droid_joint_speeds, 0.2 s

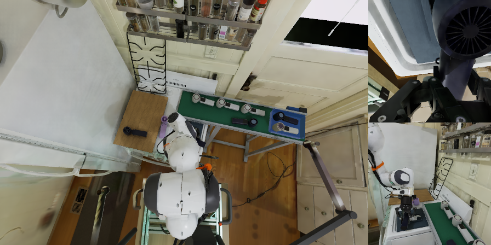R joints 9 1 -7 -154 -37 135 145, 350 -68 67, -18 -43 -88, 92 -39 0, 39. Camera 132 -7 1152, 31 3 -95, 6 -100 -1

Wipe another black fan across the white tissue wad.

[0.00, -0.01, 0.00, 0.00, 0.00, 0.00, 0.00, 1.00]
